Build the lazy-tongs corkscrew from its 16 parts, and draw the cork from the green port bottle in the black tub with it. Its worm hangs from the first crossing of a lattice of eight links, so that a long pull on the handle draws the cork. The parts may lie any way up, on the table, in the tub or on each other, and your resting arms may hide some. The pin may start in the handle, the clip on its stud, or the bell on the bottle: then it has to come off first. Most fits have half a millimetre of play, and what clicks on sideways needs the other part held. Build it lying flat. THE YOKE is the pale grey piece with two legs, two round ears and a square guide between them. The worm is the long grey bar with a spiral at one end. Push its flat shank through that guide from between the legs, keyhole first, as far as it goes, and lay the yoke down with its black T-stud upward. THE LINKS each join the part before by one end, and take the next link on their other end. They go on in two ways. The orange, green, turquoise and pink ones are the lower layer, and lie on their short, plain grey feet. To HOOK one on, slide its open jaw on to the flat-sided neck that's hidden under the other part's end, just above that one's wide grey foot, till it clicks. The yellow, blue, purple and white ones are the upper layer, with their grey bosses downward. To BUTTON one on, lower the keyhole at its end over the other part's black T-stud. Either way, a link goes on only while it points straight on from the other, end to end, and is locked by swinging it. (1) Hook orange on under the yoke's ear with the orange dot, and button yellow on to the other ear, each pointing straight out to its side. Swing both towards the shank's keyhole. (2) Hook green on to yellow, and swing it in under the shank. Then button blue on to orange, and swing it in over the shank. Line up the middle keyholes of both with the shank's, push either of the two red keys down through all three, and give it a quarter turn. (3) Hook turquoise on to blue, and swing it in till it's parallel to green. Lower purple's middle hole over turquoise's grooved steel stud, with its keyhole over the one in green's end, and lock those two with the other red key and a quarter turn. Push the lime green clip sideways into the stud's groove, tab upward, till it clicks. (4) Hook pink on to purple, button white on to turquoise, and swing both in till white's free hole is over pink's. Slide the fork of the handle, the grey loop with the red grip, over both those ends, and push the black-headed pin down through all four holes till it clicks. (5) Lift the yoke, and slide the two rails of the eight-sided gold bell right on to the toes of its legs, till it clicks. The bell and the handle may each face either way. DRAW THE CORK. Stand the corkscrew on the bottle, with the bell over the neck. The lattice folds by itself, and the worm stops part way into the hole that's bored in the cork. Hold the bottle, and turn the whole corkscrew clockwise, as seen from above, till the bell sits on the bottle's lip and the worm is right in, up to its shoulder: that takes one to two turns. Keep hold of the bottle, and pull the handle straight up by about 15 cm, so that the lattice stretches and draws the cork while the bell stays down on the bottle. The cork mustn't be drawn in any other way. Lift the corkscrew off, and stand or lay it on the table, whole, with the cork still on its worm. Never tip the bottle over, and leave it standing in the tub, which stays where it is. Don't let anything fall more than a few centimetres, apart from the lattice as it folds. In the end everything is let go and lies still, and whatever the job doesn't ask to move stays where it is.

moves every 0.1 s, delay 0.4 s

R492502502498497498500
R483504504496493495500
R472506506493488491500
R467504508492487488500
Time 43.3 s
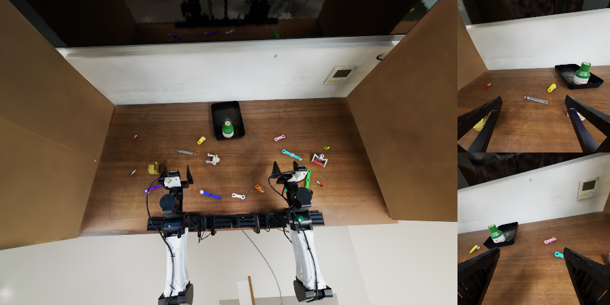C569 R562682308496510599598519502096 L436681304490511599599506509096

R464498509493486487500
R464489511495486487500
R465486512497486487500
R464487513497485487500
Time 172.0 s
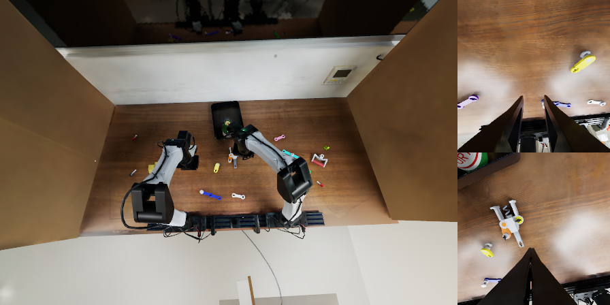C569 R516703325508600505598493479000 L447706308506600493600494500032

R490504496500481496500 L453490491505492505500
R490505497499481496500 L453490490504492505500
R489504497499478496500 L453491489504492505500
R488504496499476496500 L452490489504492505500
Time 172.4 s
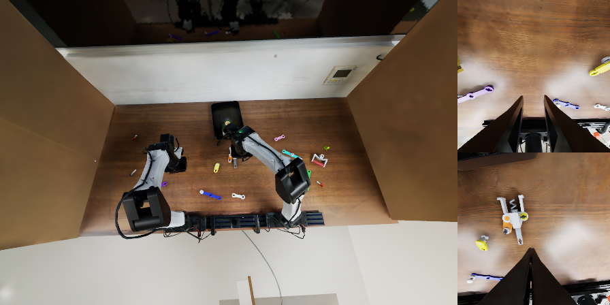C569 R513703324510599507600491497000 L433705305506600495599495514032

R491504495499481496500 L466490494504496505500
R490504495499480496500 L480490498503500504500
R490504495499478495500 L490490503503503504500
R488504495499475495500 L491490503503502504500
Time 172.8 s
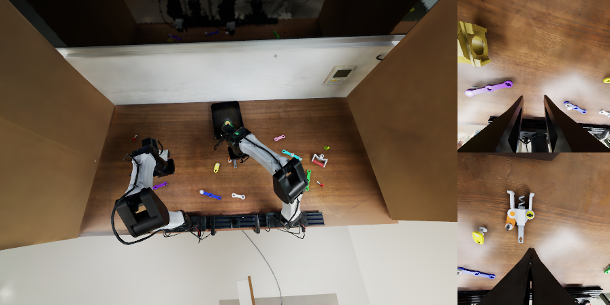C569 R511703323511599509598487516000 L419705302505600498596495527032

R487504494499473494500 L491490503503501504500
R487505494499473494500 L491490503503501504500
R488505494499472494500 L492490504503501504500
R488505494498472493500 L493491504503501503500
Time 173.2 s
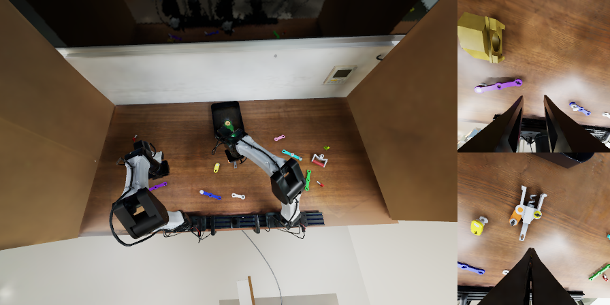C569 R508704322513599511592484536000 L414705300505600498595496530032

R487504495498472493500 L495492504503500502500
R487504495498472493500 L498496502
R488505494498472493500
R488504494498472493540
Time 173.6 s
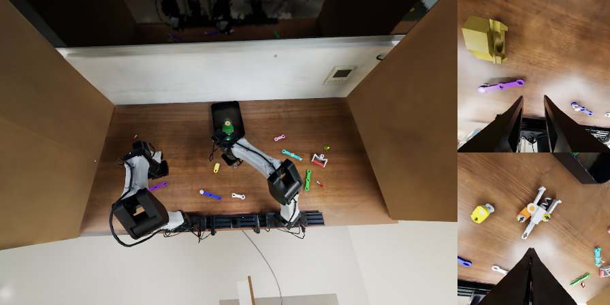C569 R505704320515598513578480559000 L413704300503600499596497529032

R488505493498472492540
R488504493498472492525
R489505493498473492500
R489505493498473492500
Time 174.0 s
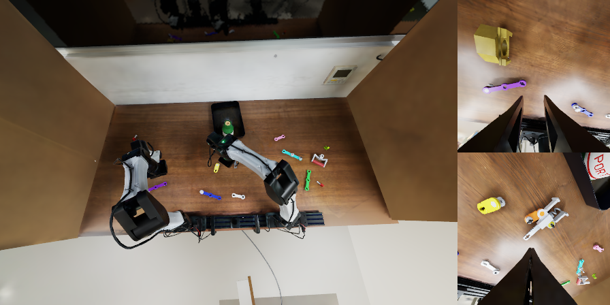C569 R501704319516597517558477578008 L412702301502600501596498529032

R489505493497473491500
R488505493497472491500
R488505493497472491500
R489505492497472491500
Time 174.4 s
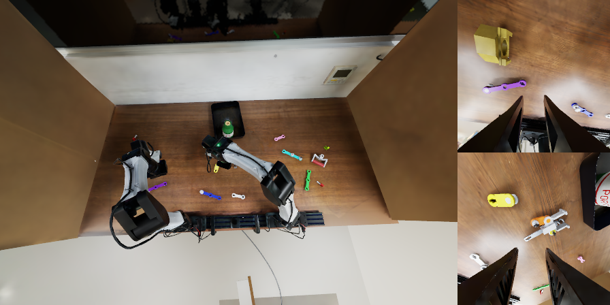C569 R497705318517596520534475591041 L412702301502600501596498529032

R489504492497473491500
R489505492497473490500
R489505492497473490500
R489506492497473490500
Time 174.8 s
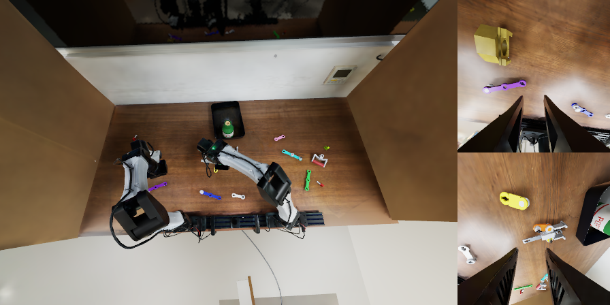C569 R493705317518595524507474596041 L412702301502600501596498529032

R489505492497473490500
R489505492497473489500
R489505492497473489500
R490506492497473489500
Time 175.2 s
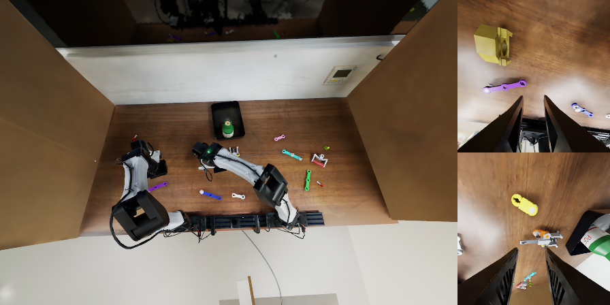C569 R489705315519594528480476595041 L412702301502600501596498529032

R490506492497473489500
R490506492498473489500
R489506492498473488500
R489506492497473488500
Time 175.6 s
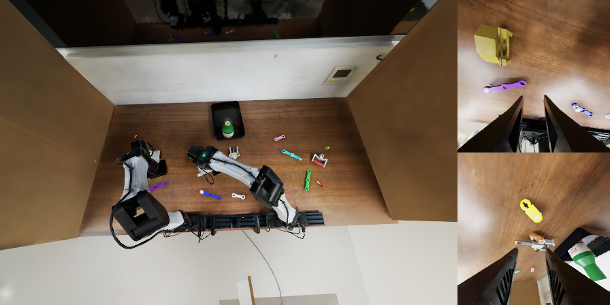C569 R486705314519593531454481587041 L412702301502600501596498529032

R488506493497473488500
R489506493497473488500
R490505492498473488500
R491510494498474488500
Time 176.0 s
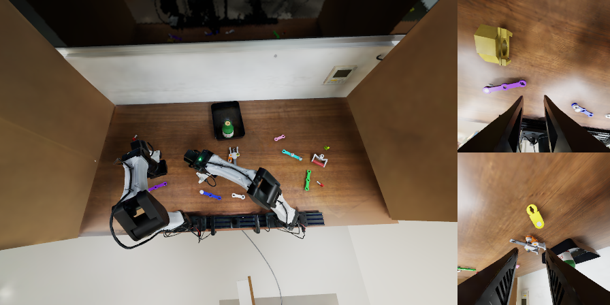C569 R482706312519592535432487572041 L412702301502600501596498529032

R492514496498475488500
R496517500498482490500
R499518502498489493500
R502517502498494495500
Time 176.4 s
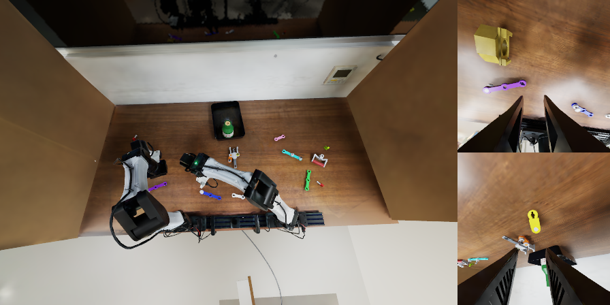C569 R479706311519590538415496552041 L412702301502600501596498529032

R503516502499497497500
R505517501499498497500
R507519501498498496500
R510521499497499495500
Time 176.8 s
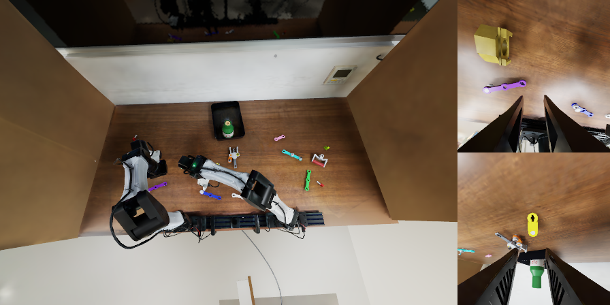C569 R477709311519589541407503537041 L412702301502600501596498529032

R510519499497499495500
R511518498497500495500
R510516497497500496500
R509516497498500496500
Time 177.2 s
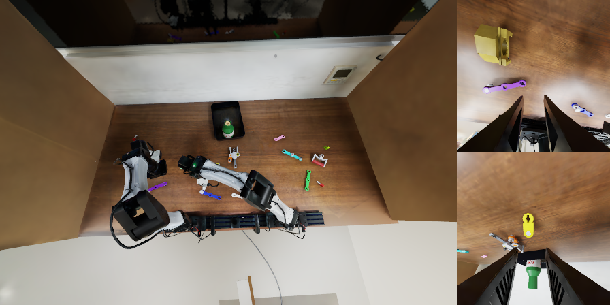C569 R476710312517589542406501535041 L412702301502600501596498529032

R509515497498500496500
R509514497498500496500
R507511497498500497500
R504507498
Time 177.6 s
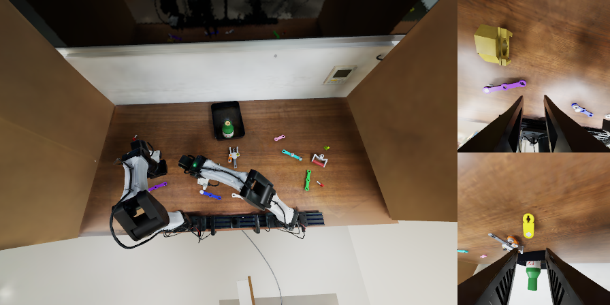C569 R476710313517589542406502534041 L412702301502600501596498529032

R502504499
hold
hold
hold
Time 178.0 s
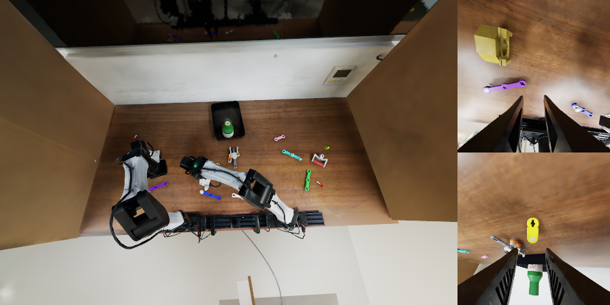C569 R478713312520589541406505534041 L412702301502600501596498529032

hold
R500505502499501501500
R501511505
R502516506498502501500
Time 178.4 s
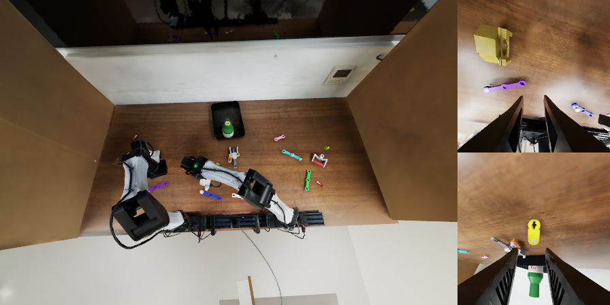C569 R478714312520589540406506534041 L412702301502600501596498529032

R504517504
R503515502
R501511501
R499507499
R500508499
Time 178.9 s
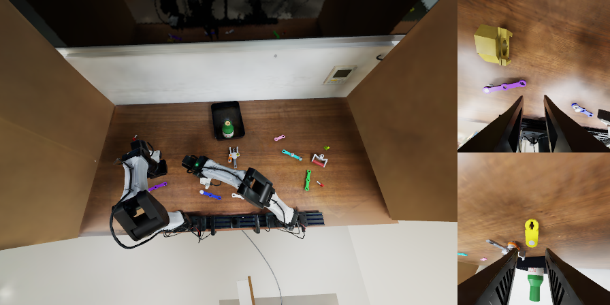C569 R479717314520589541407504536041 L412702301502600501596498529032

R500509500
R501510500
R501509500
R501507499
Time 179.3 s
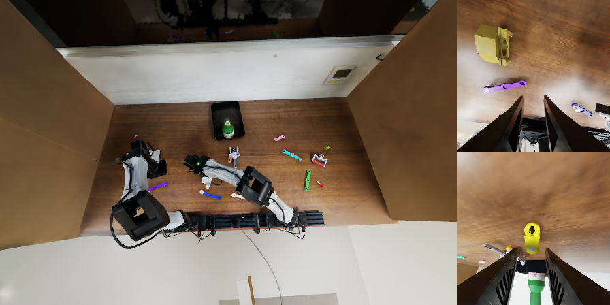C569 R480720315520589540407505536041 L412702301502600501596498529032

R500505499
R499503498
R499502498
R498502497
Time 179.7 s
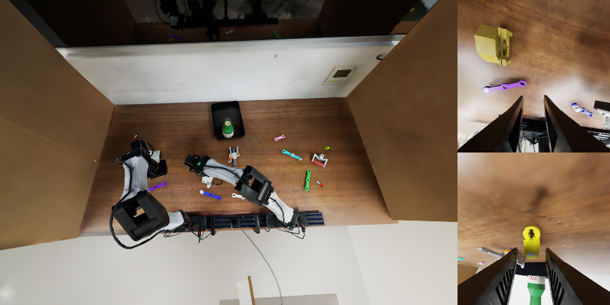C569 R480722316520589540407505536041 L412702301502600501596498529032

R498502497
R499502498
R499501499
hold
hold
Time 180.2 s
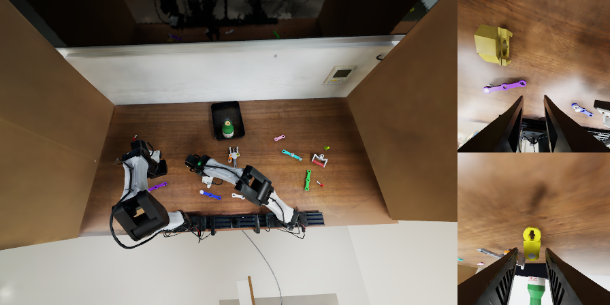C569 R480723316520590540407505536041 L412702301502600501596498529032

hold
R499500500500500500460
R499500500500500500460
R499499500501500500479
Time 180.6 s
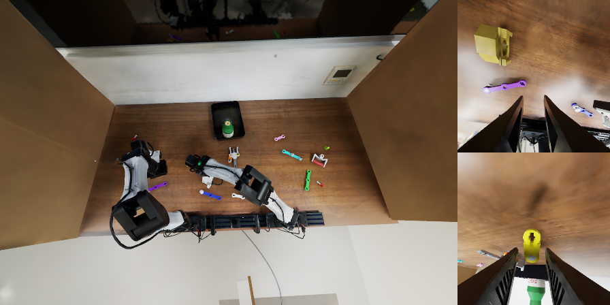C569 R480723316520590539407505536041 L412702301502600501596498529032

R499499500501500500479
R499500500500500500479
hold
R500492501
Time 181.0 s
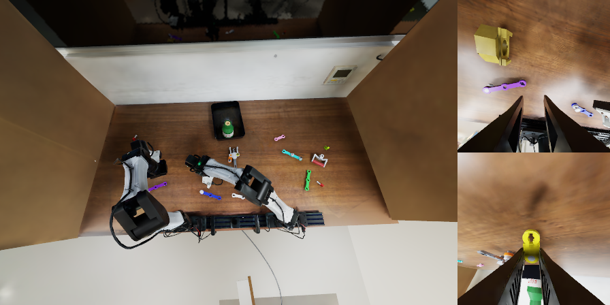C569 R480723316520590538407505536022 L412702301502600501596498529032

R499484500
R498471501
R496459503
R493451504503500504490
R492445504504500505490
R497454507503505508490
R503464511503509510490
R511472513501515512490
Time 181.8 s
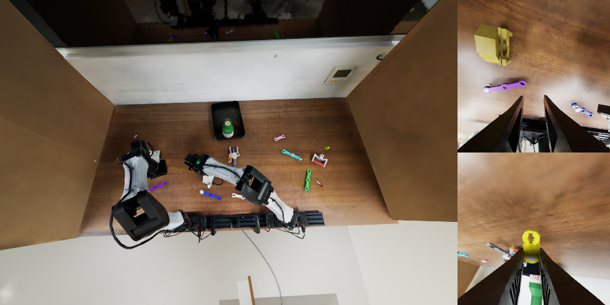C569 R482719315524590536407510536022 L412702301502600501596498529032

R518476515500520513490
R521478514499523514490
R522481510498524513490
R522484508497524513490
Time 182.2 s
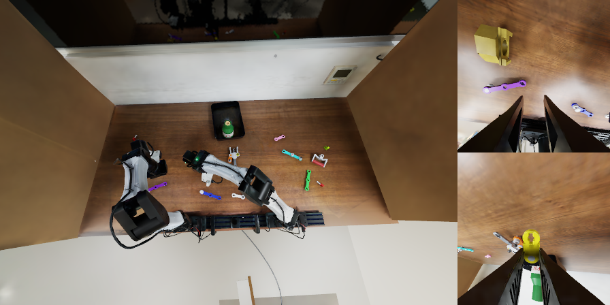C569 R482713316524591535408509539022 L412702301502600501596498529032

R523486507496524513490
R523486507496524513490
R522485507497524513490
R521485507497524513490
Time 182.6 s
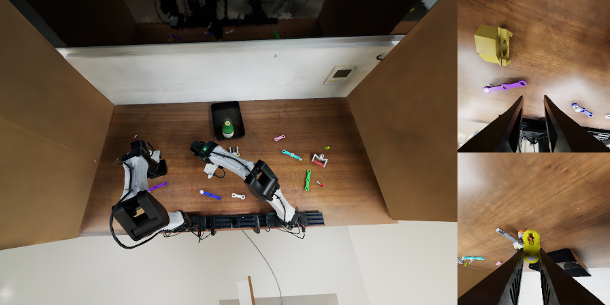C569 R489712322523593528418503558022 L412702301502600501596498529032

R520485507497524513490
R520485508497524513490
R520484508498524513490
R520484508498524513490
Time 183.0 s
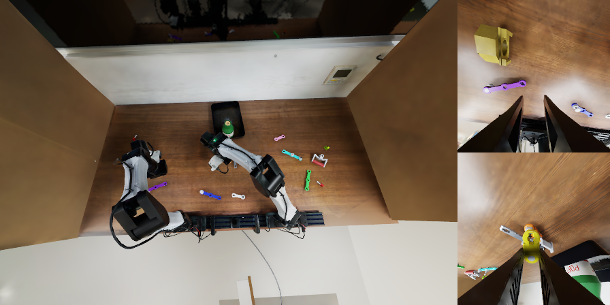C569 R498713326521596518434501575022 L412702301502600501596498529032

R519484508498524513490
R518485509498524513490
R517485509498524513490
R513491508499521512490
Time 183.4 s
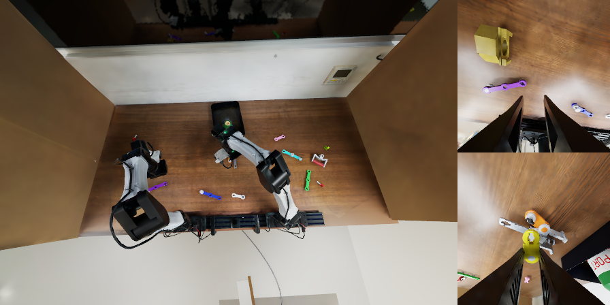C569 R506713330516598508453500588022 L412702301502600501596498529032

R509495506500518511490
R505497503500514509490
R502494500500510507490
R499493500501507506490
